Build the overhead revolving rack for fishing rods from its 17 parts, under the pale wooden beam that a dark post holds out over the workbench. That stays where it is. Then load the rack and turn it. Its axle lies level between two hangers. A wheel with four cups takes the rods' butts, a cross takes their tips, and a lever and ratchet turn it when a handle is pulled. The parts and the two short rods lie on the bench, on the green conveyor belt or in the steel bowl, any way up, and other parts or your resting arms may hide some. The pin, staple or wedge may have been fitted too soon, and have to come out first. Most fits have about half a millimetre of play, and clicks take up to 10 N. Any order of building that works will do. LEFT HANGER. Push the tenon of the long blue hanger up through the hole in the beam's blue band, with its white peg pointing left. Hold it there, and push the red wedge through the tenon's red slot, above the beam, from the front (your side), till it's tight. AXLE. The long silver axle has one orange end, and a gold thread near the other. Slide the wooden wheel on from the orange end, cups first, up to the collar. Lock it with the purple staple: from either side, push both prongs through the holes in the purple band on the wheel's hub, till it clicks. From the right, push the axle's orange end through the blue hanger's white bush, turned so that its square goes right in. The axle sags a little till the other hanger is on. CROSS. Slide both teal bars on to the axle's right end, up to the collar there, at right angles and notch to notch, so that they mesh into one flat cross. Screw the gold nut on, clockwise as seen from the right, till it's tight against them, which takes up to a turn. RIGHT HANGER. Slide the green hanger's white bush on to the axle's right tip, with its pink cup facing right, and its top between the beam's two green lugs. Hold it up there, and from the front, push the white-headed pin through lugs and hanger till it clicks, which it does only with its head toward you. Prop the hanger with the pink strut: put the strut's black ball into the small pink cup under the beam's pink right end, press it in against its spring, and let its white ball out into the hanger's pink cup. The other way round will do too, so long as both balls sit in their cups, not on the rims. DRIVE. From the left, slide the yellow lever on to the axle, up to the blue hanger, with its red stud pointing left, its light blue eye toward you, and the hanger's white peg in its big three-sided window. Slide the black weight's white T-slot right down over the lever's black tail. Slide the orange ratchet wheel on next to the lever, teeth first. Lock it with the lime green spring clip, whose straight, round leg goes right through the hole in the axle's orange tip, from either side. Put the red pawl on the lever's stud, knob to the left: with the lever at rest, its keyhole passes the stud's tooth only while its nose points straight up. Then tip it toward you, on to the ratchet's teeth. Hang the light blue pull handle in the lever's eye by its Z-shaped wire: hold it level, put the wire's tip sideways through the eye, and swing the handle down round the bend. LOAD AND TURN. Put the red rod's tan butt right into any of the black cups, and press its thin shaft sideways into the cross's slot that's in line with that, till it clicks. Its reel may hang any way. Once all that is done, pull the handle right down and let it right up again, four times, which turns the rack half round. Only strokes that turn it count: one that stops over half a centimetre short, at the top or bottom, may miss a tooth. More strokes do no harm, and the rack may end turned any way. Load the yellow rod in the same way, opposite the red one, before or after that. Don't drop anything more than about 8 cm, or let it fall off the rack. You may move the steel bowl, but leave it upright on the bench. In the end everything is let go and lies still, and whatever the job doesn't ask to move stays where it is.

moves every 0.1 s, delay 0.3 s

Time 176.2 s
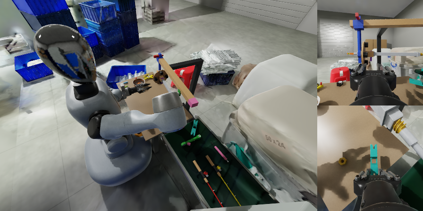C549 R525717393507594534598500480028e508579306 L484682462593498536536500407040e326674456

hold
R500497502503496495490
R499493505506491490490
R496491503508489489490
R497491503509489489490
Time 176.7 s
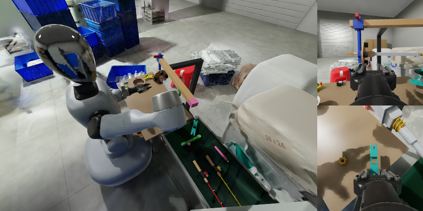C549 R525717393508593535598499481028e508579306 L484682462593498536536500407040e326674456

R499490501509489489490
R500489500508488489490
R503489498508489489490
R506489497508489489490
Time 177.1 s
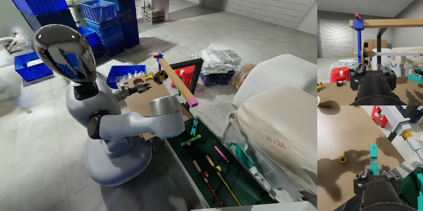C549 R525713395516586547599483497028e506579300 L484682462593498536536500407040e326674456

R507489496507489489490
R509489496507489489490
R510490495508489488490
R512491494507489488490
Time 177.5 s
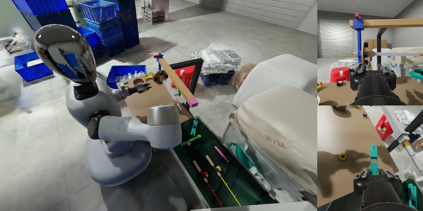C549 R526708396520577561593466512028e504579293 L484682462593498536536500407040e326674456

R514493493506489488490
R516492493507489487490
R516494492506490488490
R517496493506490488490
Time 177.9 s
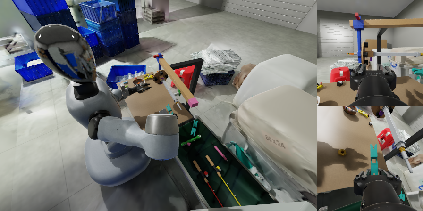C549 R529703395520566572582449525028e502581286 L484682462593498536536500407040e326674456

R517497494506489487490
R516499492505490487490
R516499493504490486490
R515498493504490486490
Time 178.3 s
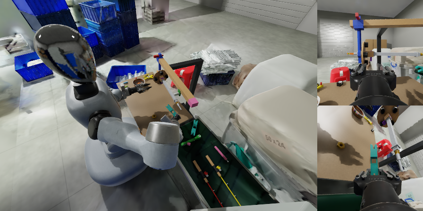C549 R534700394518555582565432532028e502585282 L484682462593498536536500407040e326674456

R515497493504490486490
R514496494504489486490
R514495495504490486490
R514495495504490486490
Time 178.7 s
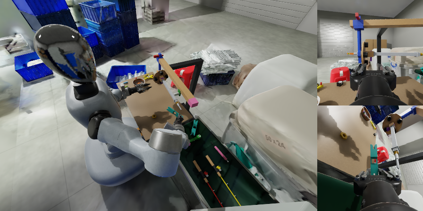C549 R539698391514547587544418537028e503590279 L484682462593498536536500407040e326674456

R512494494504490485490
R513493494503490484490
R512493494503491485490
R511492494503491485490
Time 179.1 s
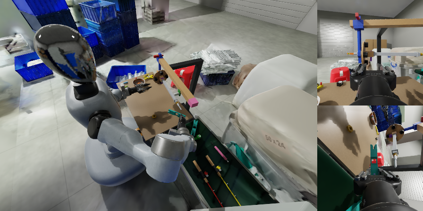C549 R542696390507539592519409538028e504594277 L484682462593498536536500407040e326674456

R510492494503491484490
R510491494504491484490
R508491494504491484490
R508493493503492484490
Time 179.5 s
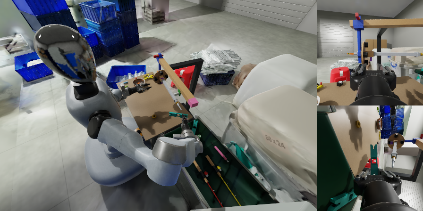C549 R545693387501535594492407535028e505597276 L484682462593498536536500407040e326674456

R507491494503492484490
R506491493503491484490
R506490493503491484490
R506491494503491483490
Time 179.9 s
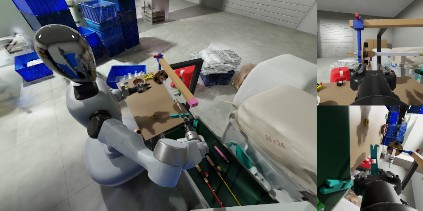C549 R547690385496531595466410527028e505599276 L484682462593498536536500407040e326674456

R504490495503491483490
R503490494503491484490e499502497
R502489495503491484490e499502497
R503488495503491483490
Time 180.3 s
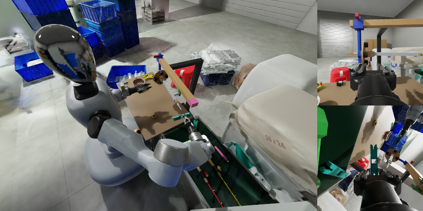C549 R549686382490528595442420517028e506599276 L484682462593498536536500407040e326674456

R501489495503491484490
R501487496504491484490
R500488497504491483490
R500488498503491483490
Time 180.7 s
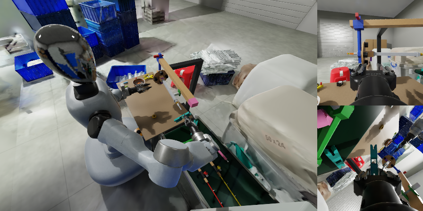C549 R548682380483528594424436505028e506600275 L484682462593498536536500407040e326674456

R499487499503491484490
R498487500504491483490
R497487502504491483490e498500497
R496487503504490484490
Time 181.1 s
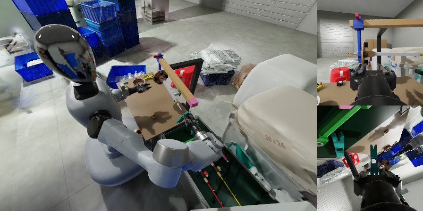C549 R547678379477528593411455491028e505599275 L484682462593498536536500407040e326674456

R496485505504490484490
R495488505504491484490
R493488508504491485490
R493490508503492486490
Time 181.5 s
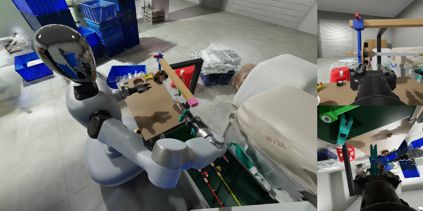C549 R545674379471530591405478477028e505598275 L484682462593498536536500407040e326674456

R495493506502495492490e498504494
R498496503e498506493
R501498501
hold
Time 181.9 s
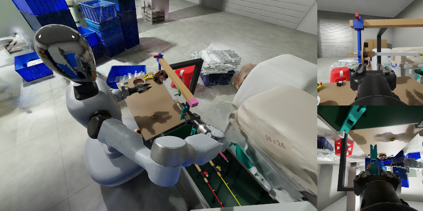C549 R543670382466533588406499465028e504597276 L484682462593498536536500407040e326674456

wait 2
R498500505
R496500510499501500490
R492499518
R489498524e502500503
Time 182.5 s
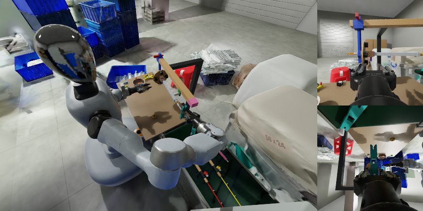C549 R543670383466532588407500464028e504598275 L484682462593498536536500407040e326674456

R488499524e503502503
R489498520
R492500515
R494500510
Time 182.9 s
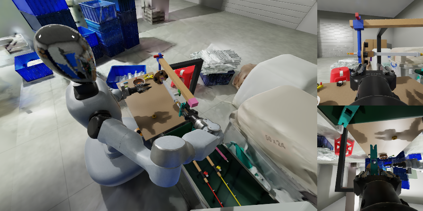C549 R541669390468533589406500466028e505597276 L484682462593498536536500407040e326674456

R495500508
R496500508e501504499
R495499509e501505499
R496499507
